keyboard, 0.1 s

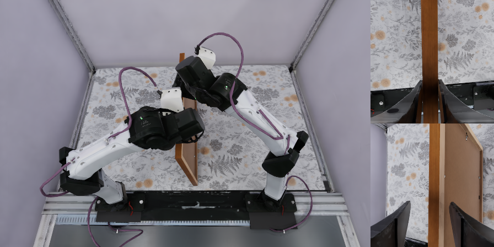R -20 599 478, -28 57 77, 90 44 -1, 54. L -31 629 326, 13 71 69, 99 -16 -1, 20. Camera 959, -2 87 49, 100 2 0

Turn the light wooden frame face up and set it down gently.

R> a1 f2 w2 x5 L> x20
